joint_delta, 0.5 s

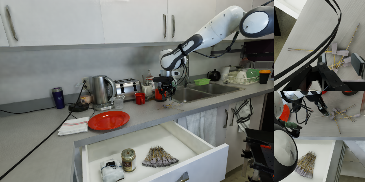R joints -6 32 -12 -91 7 121 76, 663 -186 78, -2 0 -100, 100 -9 -2, 49. Camera 368 707 383, 51 -83 -24, -86 -51 -7

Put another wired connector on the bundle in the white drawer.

R507524504464507572508486
